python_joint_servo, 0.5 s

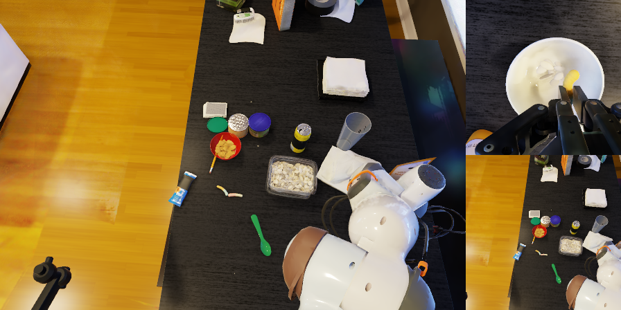R joints -1 41 -23 -104 23 141 -53, 599 -245 96, 0 0 -100, -29 96 -1, 11. Camera 170 128 1137, 43 13 -89, 29 -96 0
arm.servo_j([-0.016, 0.718, -0.395, -1.815, 0.407, 2.455, -0.926])
arm.gripper.move(0.011)

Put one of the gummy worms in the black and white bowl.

arm.servo_j([-0.049, 0.816, -0.373, -1.739, 0.432, 2.466, -0.950])
arm.gripper.move(0.000)
